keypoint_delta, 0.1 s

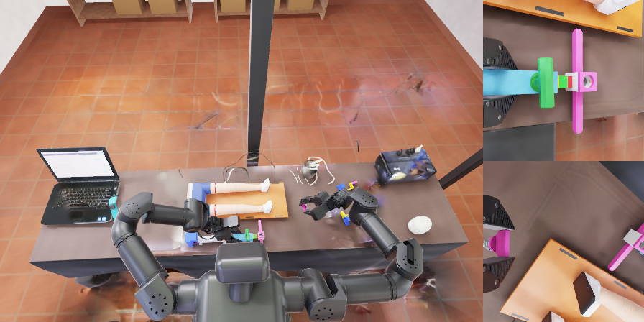R 315 1234 505, -37 91 18, -53 -37 76, 36. L -15 1316 376, 50 86 2, 5 -1 -100, 30. Camera 1339, 0 84 54, 100 0 0

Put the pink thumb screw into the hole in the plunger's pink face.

R495496498488494507501502490 L500500500499500512501500489
